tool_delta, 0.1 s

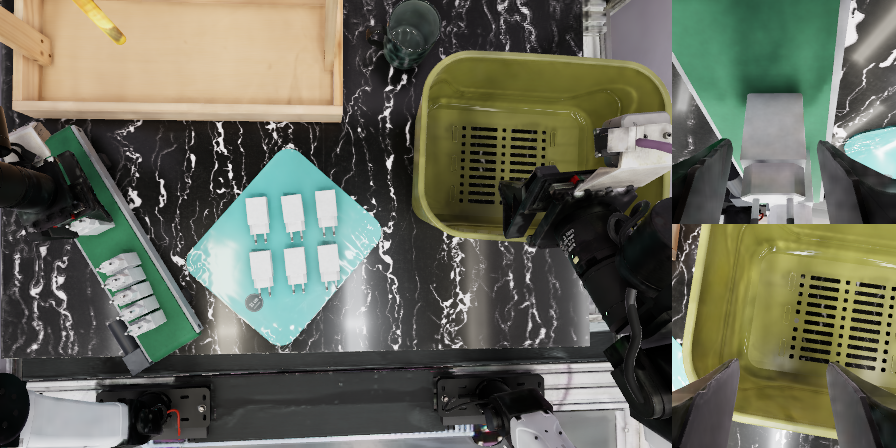R 253 459 55, -8 62 78, 99 0 10, 57. L -383 655 12, 3 100 -8, 90 1 44, 56. Camera 741, 4 100 1, 100 -4 0

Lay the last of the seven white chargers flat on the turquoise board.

R500500500500500500499 L500500500500500500501
